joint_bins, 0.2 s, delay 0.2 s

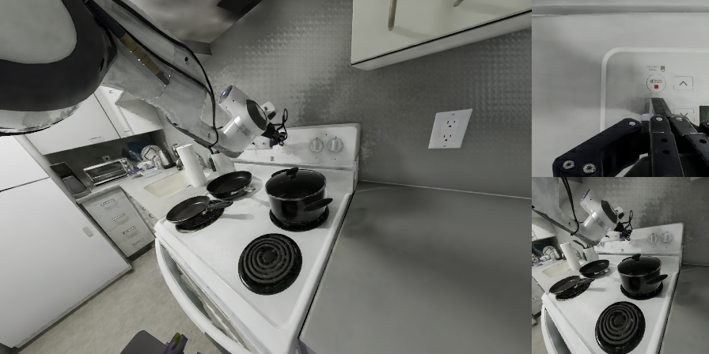R joints -1 26 -3 -93 -33 164 40, 841 -50 231, 71 -21 -67, 28 96 0, 0. Camera 160 -277 401, 81 42 -41, 36 -91 -21

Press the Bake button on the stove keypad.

130 128 127 129 127 127 130 0
